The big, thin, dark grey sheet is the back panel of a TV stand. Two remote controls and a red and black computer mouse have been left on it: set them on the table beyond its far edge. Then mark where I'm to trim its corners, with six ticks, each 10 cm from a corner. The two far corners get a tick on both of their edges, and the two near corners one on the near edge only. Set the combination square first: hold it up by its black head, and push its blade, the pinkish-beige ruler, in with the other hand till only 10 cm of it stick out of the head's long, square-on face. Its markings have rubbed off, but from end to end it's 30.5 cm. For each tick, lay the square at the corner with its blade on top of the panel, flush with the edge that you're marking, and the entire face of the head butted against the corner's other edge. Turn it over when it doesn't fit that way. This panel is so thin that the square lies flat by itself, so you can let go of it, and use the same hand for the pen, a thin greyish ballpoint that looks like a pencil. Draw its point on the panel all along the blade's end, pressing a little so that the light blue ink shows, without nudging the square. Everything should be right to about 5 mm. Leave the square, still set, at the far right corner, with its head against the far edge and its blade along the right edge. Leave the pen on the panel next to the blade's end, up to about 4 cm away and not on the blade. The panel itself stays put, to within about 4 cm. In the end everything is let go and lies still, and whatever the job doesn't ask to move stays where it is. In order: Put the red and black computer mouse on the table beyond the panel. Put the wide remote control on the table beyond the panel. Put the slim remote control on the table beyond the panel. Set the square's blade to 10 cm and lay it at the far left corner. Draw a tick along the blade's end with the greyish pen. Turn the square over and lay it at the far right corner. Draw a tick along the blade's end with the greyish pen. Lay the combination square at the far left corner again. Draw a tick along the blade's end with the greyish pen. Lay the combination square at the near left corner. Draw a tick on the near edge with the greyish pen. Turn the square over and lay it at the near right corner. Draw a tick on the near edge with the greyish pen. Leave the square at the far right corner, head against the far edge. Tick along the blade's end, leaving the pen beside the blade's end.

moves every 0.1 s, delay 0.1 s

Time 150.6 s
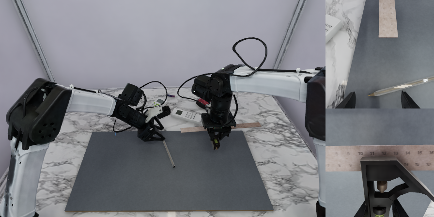C541 R550642372504600500600496503028 L496647385576565504509497400055

R536507515502502504490 L470477501500491506500
R538507516502502504490 L468480500500490509500
R537509516502501504490 L465483499499489510500
R534510516502500504490 L463484498499488511500
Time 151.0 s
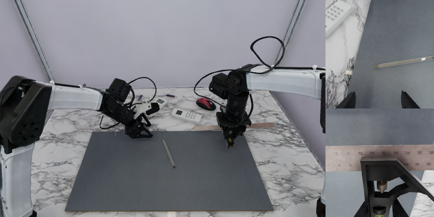C541 R564643374503600499600497500028 L484643384568572509518496402055

R535511517503500504490 L462484495498488511500
R535511517503500504490 L461485493498488511500
R536511517503500503490 L460486491498488512500
R522508515503499503490 L474488495499491508500
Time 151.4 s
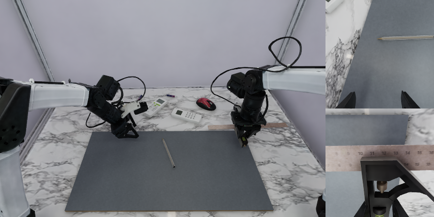C541 R578645377503600499600497499028 L470641381556582513529496404055

R520512515503499503490 L475488494499492508500
R520516515503499503490 L473489492499492508500
R525520515503500504490 L465489488498490510500
R521517514503501504490 L473487491499492507500
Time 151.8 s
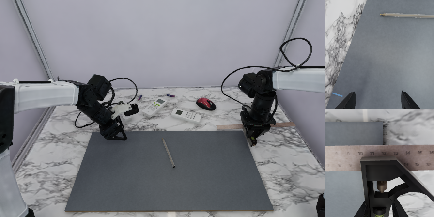C541 R585647378503600499600497500028 L462641377547587513535495406055

R514518514503501504490 L474486490499492508500
R505519514504500504490 L473489487499492509500
R503523514504499504490 L466490483497491510500
R500522512503500504490 L473490488499492508500
